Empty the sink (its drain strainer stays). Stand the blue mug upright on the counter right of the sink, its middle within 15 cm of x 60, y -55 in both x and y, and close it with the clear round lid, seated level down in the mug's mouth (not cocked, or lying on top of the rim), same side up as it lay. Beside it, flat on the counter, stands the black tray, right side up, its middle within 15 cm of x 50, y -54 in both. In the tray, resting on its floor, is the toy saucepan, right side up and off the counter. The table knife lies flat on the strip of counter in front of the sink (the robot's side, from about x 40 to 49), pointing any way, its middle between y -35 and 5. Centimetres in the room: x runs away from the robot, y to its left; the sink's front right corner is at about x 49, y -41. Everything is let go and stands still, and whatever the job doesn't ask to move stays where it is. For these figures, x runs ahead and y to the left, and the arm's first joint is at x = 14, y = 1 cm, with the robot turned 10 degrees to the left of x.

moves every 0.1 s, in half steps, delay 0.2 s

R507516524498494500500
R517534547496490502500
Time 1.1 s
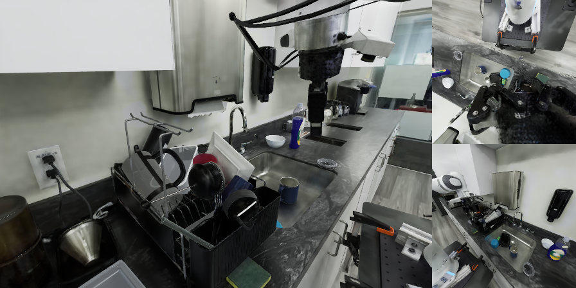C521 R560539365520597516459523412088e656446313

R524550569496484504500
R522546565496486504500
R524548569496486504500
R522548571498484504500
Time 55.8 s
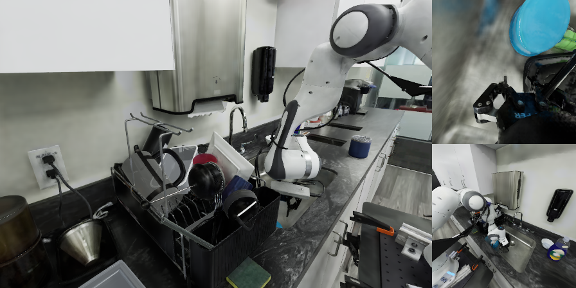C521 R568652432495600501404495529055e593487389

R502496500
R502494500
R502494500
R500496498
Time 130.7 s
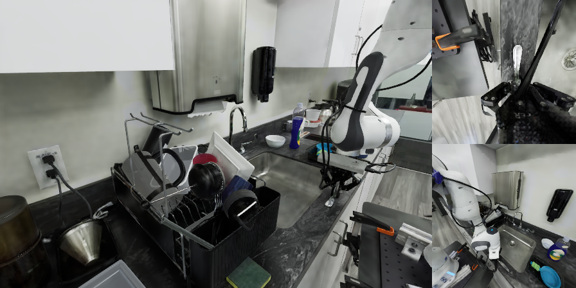C521 R614619418500600500428500569015e625454372

R500500500500500500511
R500500500
hold
hold
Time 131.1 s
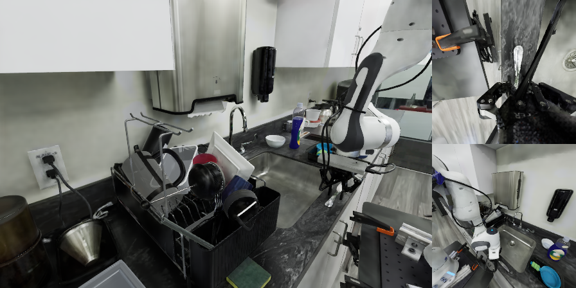C521 R614620418500600500428500569036e625454372

hold
R500460500
R500420500
R500380500
R502348496
R501330490
R503328482
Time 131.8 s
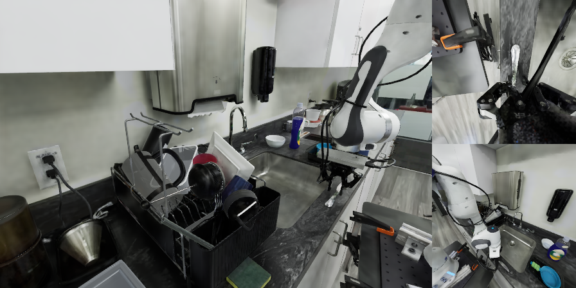C521 R614614420500600500427500569035e626451366

R507330474
R508336471
R510380471
R513424473
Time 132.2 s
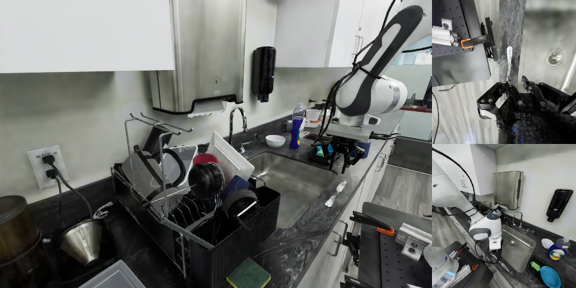C521 R613592421499600500427500568035e633443345

R513464475
R515486477
R513492481498504496500
R511490487
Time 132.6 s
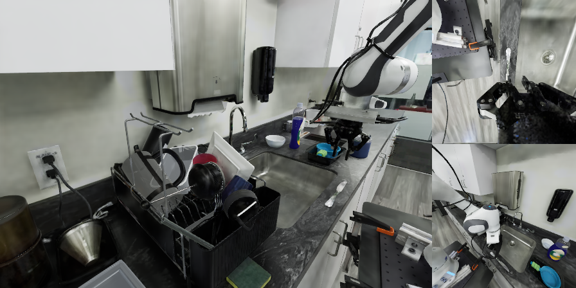C521 R612581420498600501427498568035e637442331

R506488494
R500490496
R496494498
R496498498
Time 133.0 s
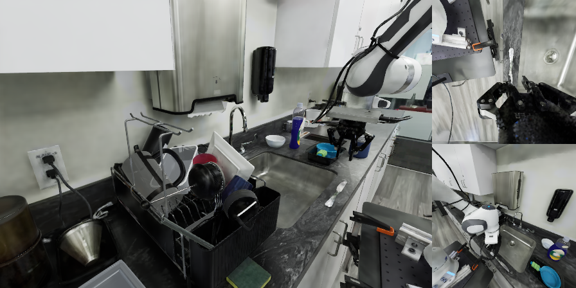C521 R615580418500600500428500569035e638442329

hold
hold
hold
hold
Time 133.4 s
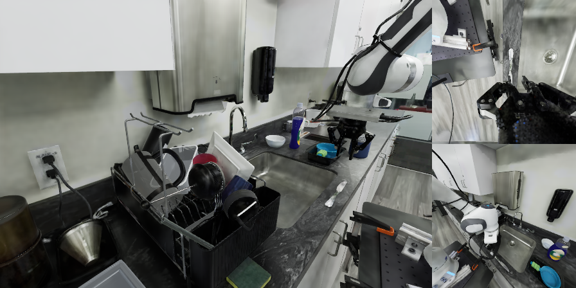C521 R614579418500600500428500569035e639442327

hold
hold
hold
hold
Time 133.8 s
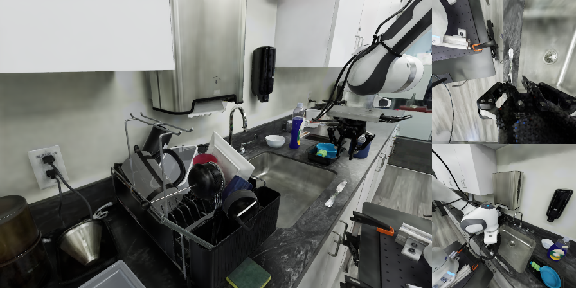C521 R614579418500600500428500569035e639442327

hold
hold
hold
hold
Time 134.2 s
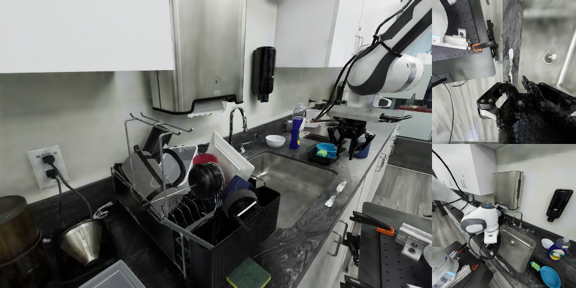C521 R614579418500600500428500569035e639442327

hold
hold
hold
R498500504
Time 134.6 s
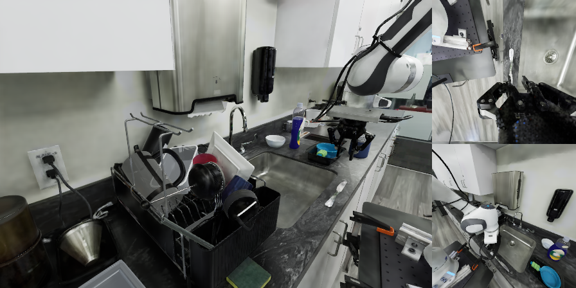C521 R614580418500600500428500569035e639442328

R498500504
R498500504
R498500504
done
